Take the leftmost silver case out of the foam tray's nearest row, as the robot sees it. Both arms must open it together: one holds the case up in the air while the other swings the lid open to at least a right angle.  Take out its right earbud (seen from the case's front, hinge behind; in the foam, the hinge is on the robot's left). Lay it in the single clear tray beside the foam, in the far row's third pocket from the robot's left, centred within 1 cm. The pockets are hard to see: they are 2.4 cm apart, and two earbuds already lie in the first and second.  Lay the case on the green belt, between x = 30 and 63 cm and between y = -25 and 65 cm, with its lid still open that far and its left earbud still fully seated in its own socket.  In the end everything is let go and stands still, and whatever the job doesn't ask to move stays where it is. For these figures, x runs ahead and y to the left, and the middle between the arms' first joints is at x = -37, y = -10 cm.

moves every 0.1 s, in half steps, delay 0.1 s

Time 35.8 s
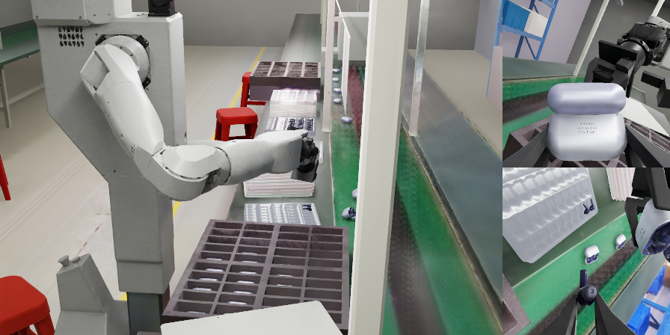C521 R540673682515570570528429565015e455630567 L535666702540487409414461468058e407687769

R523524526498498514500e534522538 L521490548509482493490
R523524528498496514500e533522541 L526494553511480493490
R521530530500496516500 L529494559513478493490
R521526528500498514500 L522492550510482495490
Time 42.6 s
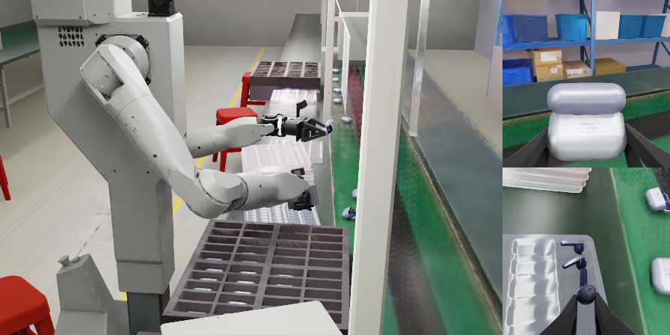C521 R544715727529558576595478480015e463657602 L563658759591499459459500409058e409686773

R489502513507532513500
R489502513507534513500
R486502516507534513500
R483506514508532515500
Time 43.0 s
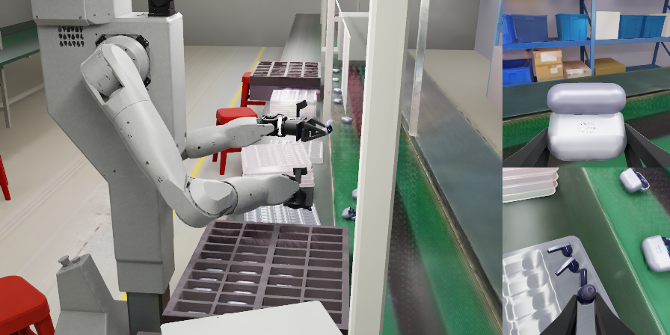C521 R545715728544557569588486455015e455664605 L563658759591499459459500409058e409686773

R485506512508532515500
R489506511507534513500
R487504513507534513500
R484506516510532515500
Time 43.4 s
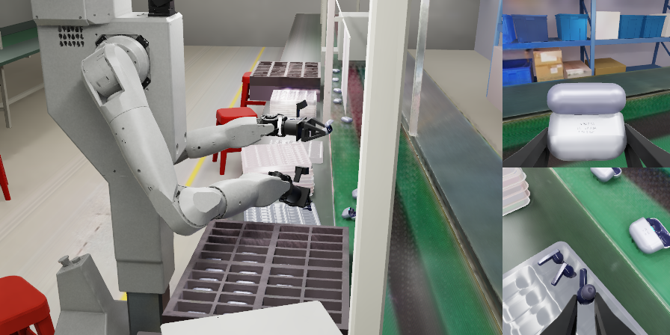C521 R545715729556558559575496434015e447671612 L563658759591499459459500409058e409686773

R484504516510532515500
R487504513508534515500
R488502515508534515500
R486504518510532515500
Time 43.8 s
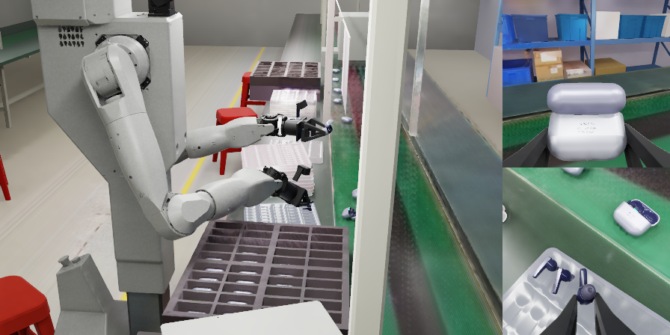C521 R545715730564561547555506417015e438678622 L563658759591499459459500409058e409686773

R488508515507532513500
R489508513507534513500
R490506515509536513500
R490502517511534513500
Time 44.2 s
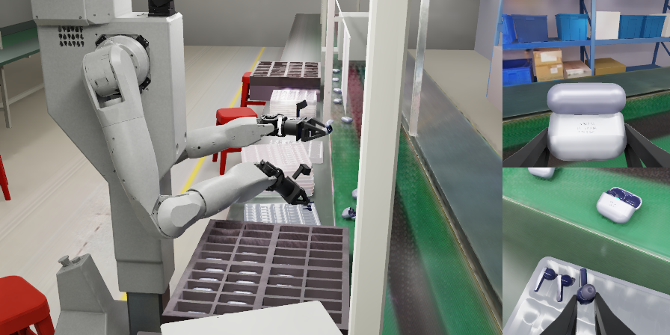C521 R544715731569564533531514406015e430683636 L563658759591499459459500409058e409686773

R490504517510534515500
R491504513510534515500
R492500517509534513500
R492502515507520507500e469502566
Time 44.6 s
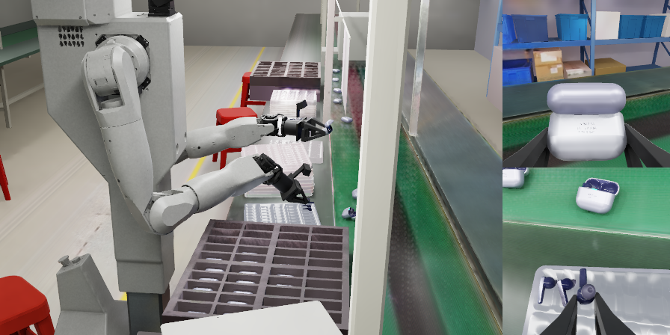C521 R544715732570569518505521402015e424686650 L563658759591499459459500409058e409686773

R493502513504504504500e480502534
R496504504
R500506496
R500502496
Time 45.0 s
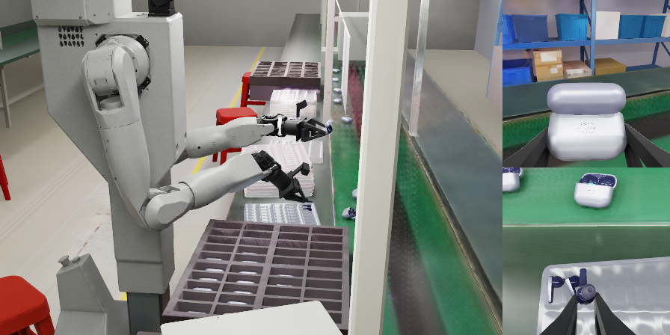C521 R543715734569570518502523403015e421686656 L563658759591499459459500409058e409686773

hold
hold
hold
hold
hold
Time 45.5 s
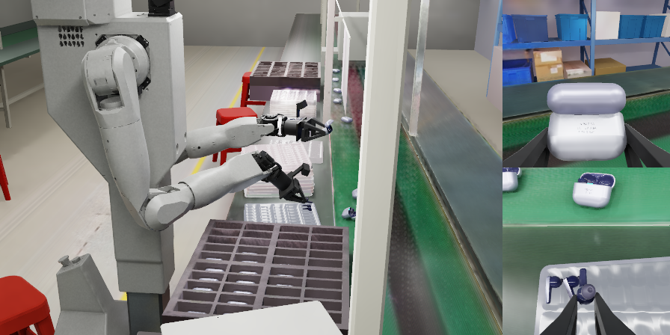C521 R543715733569570518502523403015e421686656 L563658759591499459459500409058e409686773

hold
R505508506
R507514509500498498500
R507516513
R507504507e498498516
R504504504e492500515
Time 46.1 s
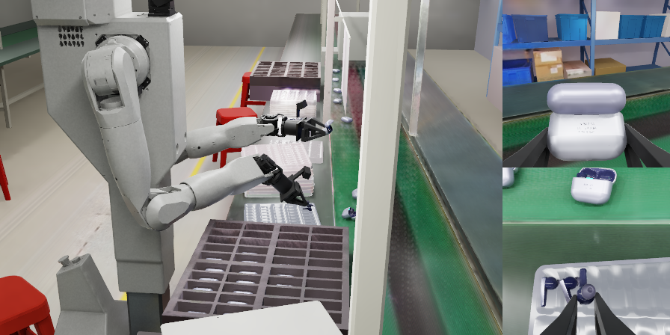C521 R544718734570570518503522402015e422686656 L563658759591499459459500409058e409686773

R498508504500500500500
R496514500
R496514496
R498510500
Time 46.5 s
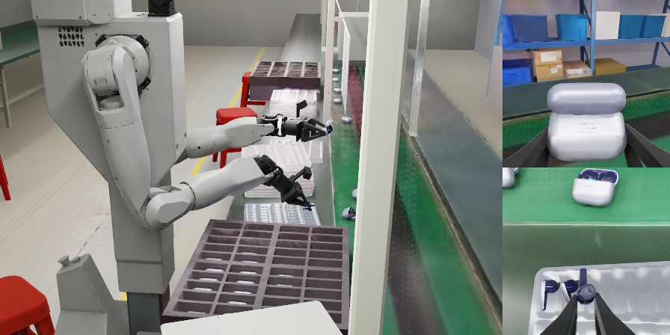C521 R544719734570570518503522403015e421686658 L563658759591499459459500409058e409686773

R498510498
R498506500500500500514e491500509
R498502500500500498505e491500509
R496504502
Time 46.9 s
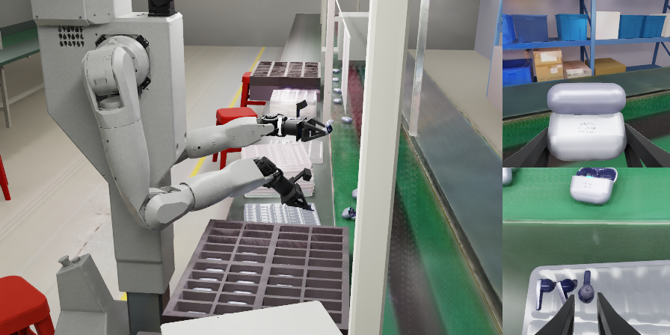C521 R545720733570569517503521402023e420686658 L563658759591499459459500409058e409686773

R497500506
R499498506
hold
hold
